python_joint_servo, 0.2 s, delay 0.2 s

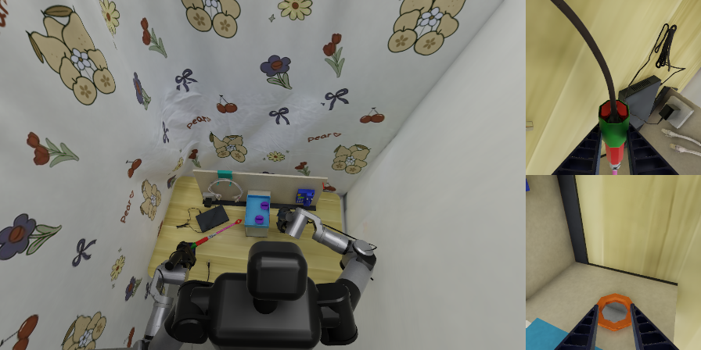R joints -52 -44 51 -108 -42 73 66, 442 -74 127, 42 15 -89, -91 4 -42, 34. L joints 28 33 11 -132 35 55 -32, 301 348 96, 62 0 -78, 70 44 56, 26. Camera -82 22 1413, 52 -1 -85, 2 -100 2
right.servo_j([-0.914, -0.765, 0.882, -1.880, -0.730, 1.274, 1.160])
right.gripper.move(0.034)
left.servo_j([0.492, 0.570, 0.197, -2.310, 0.608, 0.966, -0.554])
left.gripper.move(0.026)

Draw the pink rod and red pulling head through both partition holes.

left.servo_j([0.481, 0.550, 0.188, -2.315, 0.576, 0.973, -0.567])
left.gripper.move(0.000)
